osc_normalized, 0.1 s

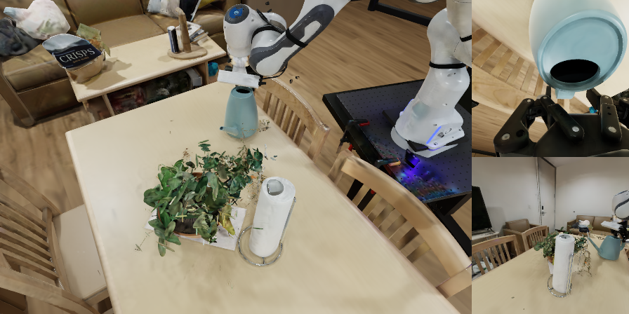R 543 -308 143, -17 -30 -94, 87 -49 0, 61. Camera 783 587 816, -14 -63 -76, -97 22 -1

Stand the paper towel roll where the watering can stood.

[0.000, 0.000, 0.000, 0.000, 0.000, 0.000, -0.40]
